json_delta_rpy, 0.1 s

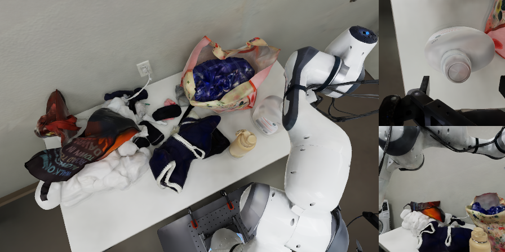R 435 -497 357, -1 0 -100, 100 -4 -1, 89. Camera 287 60 1081, 30 -14 -94, -43 -90 0

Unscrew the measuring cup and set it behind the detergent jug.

{"arm": {"position": {"x": -0.1, "y": -0.5, "z": -1.8}}}
